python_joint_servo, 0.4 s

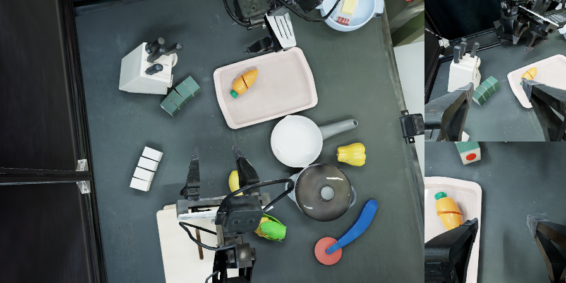R joints 21 -10 52 -41 65 123, 45 -241 85, 61 7 -79, 20 -98 6, 60. L joints 30 2 40 54 -41 -25, 139 5 203, -5 -97 -23, -97 10 -20, 60. Camera 152 42 776, -2 -10 -99, -99 15 0
right.servo_j([0.371, -0.170, 0.909, -0.716, 1.132, 2.153])
right.gripper.move(0.060)
left.servo_j([0.518, 0.035, 0.698, 0.937, -0.724, -0.441])
left.gripper.move(0.060)

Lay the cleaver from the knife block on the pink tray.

right.servo_j([0.398, -0.206, 0.922, -0.700, 1.158, 2.164])
left.servo_j([0.546, 0.098, 0.588, 1.006, -0.729, -0.443])
